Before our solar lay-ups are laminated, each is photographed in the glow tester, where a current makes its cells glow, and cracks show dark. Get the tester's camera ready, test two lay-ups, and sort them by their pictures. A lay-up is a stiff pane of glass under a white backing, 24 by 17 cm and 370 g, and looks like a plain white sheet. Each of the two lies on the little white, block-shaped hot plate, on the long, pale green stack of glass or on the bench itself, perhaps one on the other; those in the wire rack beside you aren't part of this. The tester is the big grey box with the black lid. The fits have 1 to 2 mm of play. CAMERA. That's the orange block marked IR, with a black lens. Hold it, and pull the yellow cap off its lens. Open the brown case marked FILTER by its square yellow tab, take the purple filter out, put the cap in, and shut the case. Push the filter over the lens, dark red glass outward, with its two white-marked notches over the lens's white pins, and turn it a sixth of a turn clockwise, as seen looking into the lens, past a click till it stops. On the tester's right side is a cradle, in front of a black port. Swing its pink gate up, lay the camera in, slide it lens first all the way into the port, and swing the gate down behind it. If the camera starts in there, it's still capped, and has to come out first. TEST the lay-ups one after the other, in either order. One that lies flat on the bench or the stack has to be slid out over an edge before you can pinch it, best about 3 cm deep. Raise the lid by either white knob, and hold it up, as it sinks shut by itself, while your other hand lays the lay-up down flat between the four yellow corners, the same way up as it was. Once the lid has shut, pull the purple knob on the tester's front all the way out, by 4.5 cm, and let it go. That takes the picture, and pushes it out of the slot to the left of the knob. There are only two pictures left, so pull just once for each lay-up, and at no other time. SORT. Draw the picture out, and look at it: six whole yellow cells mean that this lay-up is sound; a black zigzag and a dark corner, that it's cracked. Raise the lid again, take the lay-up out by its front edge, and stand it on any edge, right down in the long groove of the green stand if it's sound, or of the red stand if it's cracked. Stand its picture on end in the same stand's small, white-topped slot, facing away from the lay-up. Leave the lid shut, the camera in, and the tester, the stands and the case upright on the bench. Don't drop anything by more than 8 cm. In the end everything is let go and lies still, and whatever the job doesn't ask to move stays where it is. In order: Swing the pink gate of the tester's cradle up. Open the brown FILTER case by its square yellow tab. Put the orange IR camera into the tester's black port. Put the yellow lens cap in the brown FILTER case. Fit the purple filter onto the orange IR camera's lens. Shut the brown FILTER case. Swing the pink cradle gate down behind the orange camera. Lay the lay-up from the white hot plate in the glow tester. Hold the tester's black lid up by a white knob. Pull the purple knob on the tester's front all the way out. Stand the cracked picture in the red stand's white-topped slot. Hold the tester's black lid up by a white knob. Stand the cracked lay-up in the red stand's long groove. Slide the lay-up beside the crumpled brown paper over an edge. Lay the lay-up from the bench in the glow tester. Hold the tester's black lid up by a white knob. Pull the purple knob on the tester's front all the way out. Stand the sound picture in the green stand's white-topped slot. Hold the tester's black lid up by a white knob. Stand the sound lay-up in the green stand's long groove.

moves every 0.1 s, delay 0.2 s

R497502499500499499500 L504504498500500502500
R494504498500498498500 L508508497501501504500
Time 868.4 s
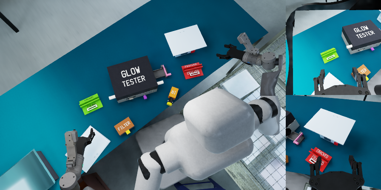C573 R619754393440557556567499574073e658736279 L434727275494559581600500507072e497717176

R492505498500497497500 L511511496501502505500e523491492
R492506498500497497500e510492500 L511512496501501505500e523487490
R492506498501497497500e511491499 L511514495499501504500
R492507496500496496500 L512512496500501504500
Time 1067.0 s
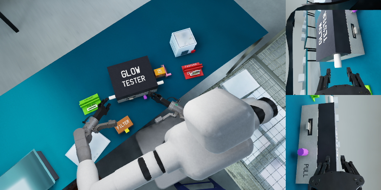C573 R512784335416508554496400509029e640743305 L452784323542538583515587453043e453713208

R494503499501499501500
R494503500502499501500
R494503500
R495502499
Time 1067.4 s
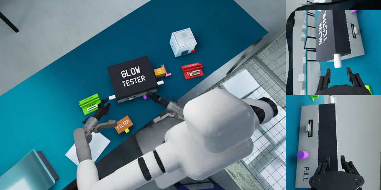C573 R510785336416505554498400506029e638744304 L452784323542538583515587453043e453713208

R496501499
R498500499
hold
hold
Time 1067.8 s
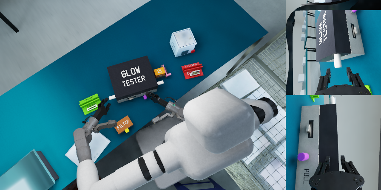C573 R509785336416505554498400505029e636745304 L452784323542538583515587453043e453713209

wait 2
L502503505
L505505510499499501500
L507506512
L508504511
L507505511
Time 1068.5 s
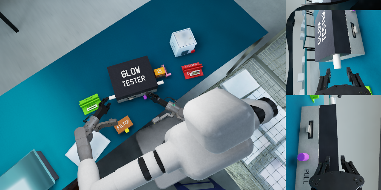C573 R509785336416505553498400505029e636745304 L452786325541539583515586452043e453714209

L506506512
L506505511
L504504509
L503504507
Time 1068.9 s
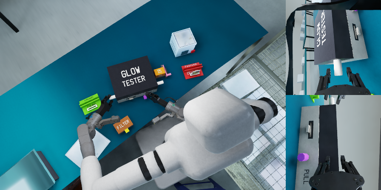C573 R508785336416505553498400505029e636745304 L456788330541539583515586452043e454718212

L502502504500500500480
L501501501500500500480
L500501500500500500487
hold
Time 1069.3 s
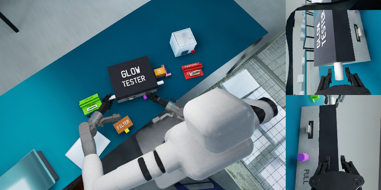C573 R508785336416505553498400505029e636745304 L457788332541539583515587452031e455720213

hold
hold
hold
L500479502
L500457503
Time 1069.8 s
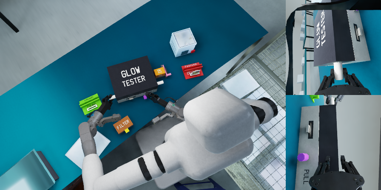C573 R508785336416505553498400505029e636745304 L457789332541539583515587452023e455721213

L497444508
L496444513
L494447519e493485500
L493448524e495494504
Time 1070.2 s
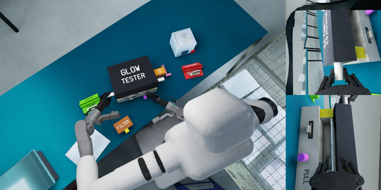C573 R508785336416505553498400505029e636745304 L456776333541539583516586452023e451712210

L491450530
L489452533
L493469522
L496487509
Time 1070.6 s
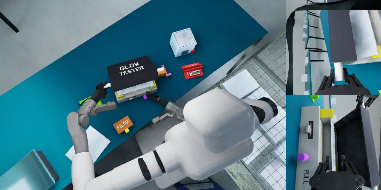C573 R508785336416505553498400505029e636745304 L454757341541540582515586451023e449708212

hold
hold
hold
hold
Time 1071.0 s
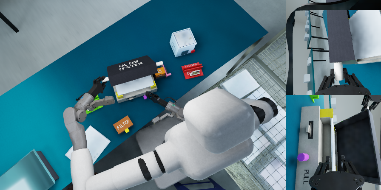C573 R508785336416505553498400505029e636745304 L452749347541539583515587452023e448709215

R488501507501500501500
R476502514
R472500519
R477501518
R484501513
R488501510
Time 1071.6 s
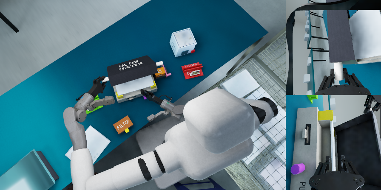C573 R501786339415504553499400505029e629747305 L452749347541539583515587452023e448709215

R489501509
R490501509
R492501508
R494501506
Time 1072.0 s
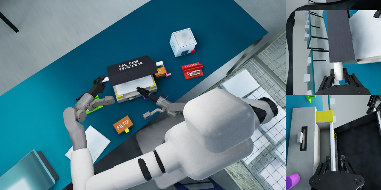C573 R495786343415503553499400504029e623747307 L452749347541539583515587452023e448709215

R495501505
R496501505
R496501505
R496501505
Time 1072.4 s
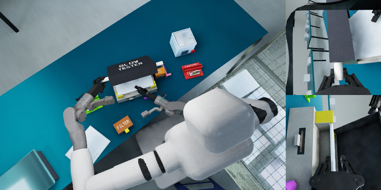C573 R492786345415503553499400504029e620748308 L452749347541539583515587452023e448709215

R496500504
R498500503500501500470
R500501502500501500470
R501501502500501500482
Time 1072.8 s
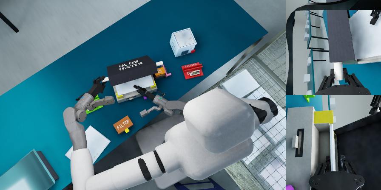C573 R490786346415503553499400504029e619748308 L452749347541539583515587452023e448709215

R501500502500501500495
R501500502500501500495
R501500501500500500495
hold
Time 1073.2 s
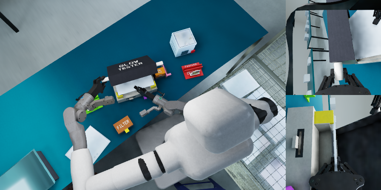C573 R490786347415503553499400504005e618748308 L452749347541539583515587452023e448709215

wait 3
R501494501
R501489501
R500485501
R499482502
R503484488
R507487472
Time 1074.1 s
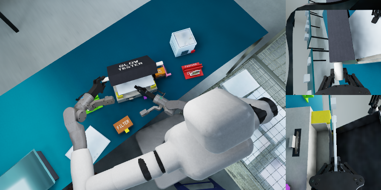C573 R490784346415505553498400506006e620747309 L452749347541539583515587452023e448709215

R509493460
R513492462499499500495
R515490465498499500495
R513491472
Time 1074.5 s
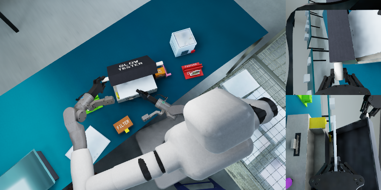C573 R493780339416504554498400504006e624747307 L452749347541539583515587452023e448709215

R519490488494498500495
R528487503489497499495
R529485509490497499495
R528483510491497499495e536482506
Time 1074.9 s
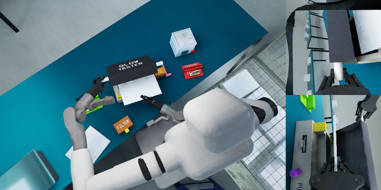C573 R502777330415510552496401513006e634745305 L452749347541539583515587452023e448709215

R529484510489497499495e536479505
R531484514489498499495
R518488508494498500495
R518488508494498500495
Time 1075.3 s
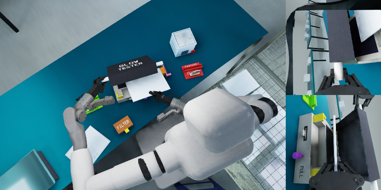C573 R512773333414519547493404527006e647739308 L452749347541539583515587452023e448709215

R525487509490497499495
R532484515490497499495
R518488509495498500495
R518489508495498499495
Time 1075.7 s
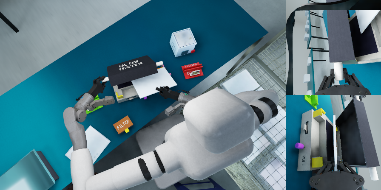C573 R524769338413528540490410542006e659728312 L452749347541539583515587452023e448709215

R525488508490497499495
R532485515490497498495
R519489509495498499495
R518490510495498499495
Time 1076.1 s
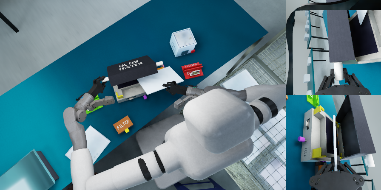C573 R534765342412534533487416553006e668716315 L452749347541539583515587452023e448709215

R524489510490497499495
R531488517490498497495
R530489519490499496495
R529490521490499496495
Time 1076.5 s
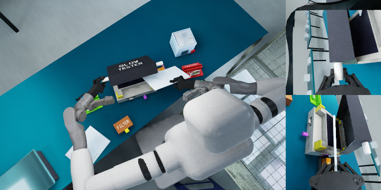C573 R543762346412540526484424564005e674701317 L452749347541539583515587452023e448709215

R527491522492499496495
R526495525492501494495
R526497527491502493495
R524496527492502494495
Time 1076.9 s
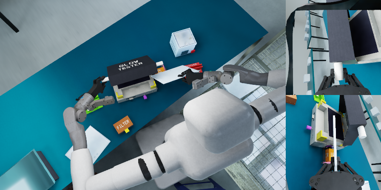C573 R555759354415550518479437575005e677686318 L452749347541539583515587452023e448709215

R524497528492502494495
R524499528491503493495
R522498527492503494495
R522499527490502494495
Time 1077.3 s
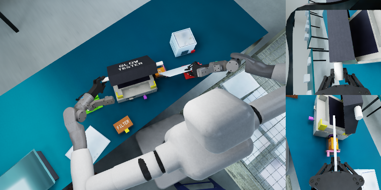C573 R566760363421560512476452584005e677680318 L452749347541539583515587452023e448709215

R524501528488502493495
R517499524492502496495
R516499524491502496495
R519502523487502495495e492534506
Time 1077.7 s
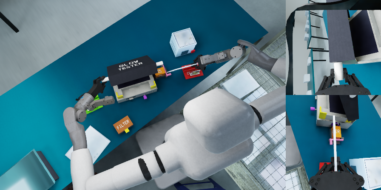C573 R575761371428569504474468591005e677683319 L452749347541539583515587452023e448709215

R514499523491503497495e491531506
R511499518493503498495
R513502513492501497495
R510500515493501498495
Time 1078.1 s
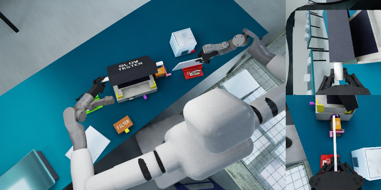C573 R583762380433574495475484595005e674694322 L452749347541539583515587452023e448709215

R507499513495501498495
R505499510496501498495
R504499507497501499495
R503501505498501500495e497497506
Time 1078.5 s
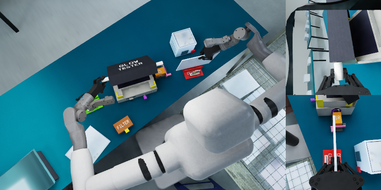C573 R587763384436576488475494597005e670699325 L452749347541539583515587452023e448709215

R502503503498500500495e498495506
R503503504
R502502504499500499495
R501503502
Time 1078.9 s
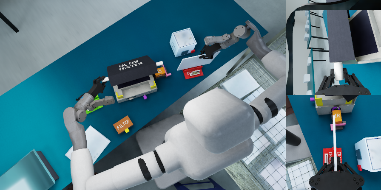C573 R589764386437576486476498597005e669699327 L452749347541539583515587452023e448709215

R500503501498500500495
R500502501
Re499495503
Re501494502
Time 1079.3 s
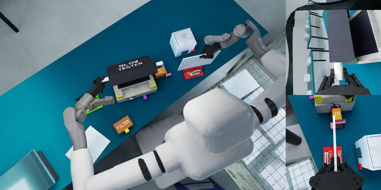C573 R589765387438577485477500597005e668700328 L452749347541539583515587452023e448709215

R501498501
hold
hold
hold
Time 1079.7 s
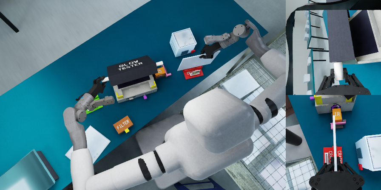C573 R589765387437577485477500597005e668699328 L452749347541539583515587452023e448709215

hold
hold
hold
hold
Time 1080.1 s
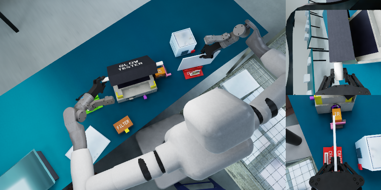C573 R589765387437577485476500597005e668699328 L452749347541539583515587452023e448709215

hold
R499502500
R498504500
R497504500
R497505500
R499506501
R499507500e499496503
R499506500e500494503
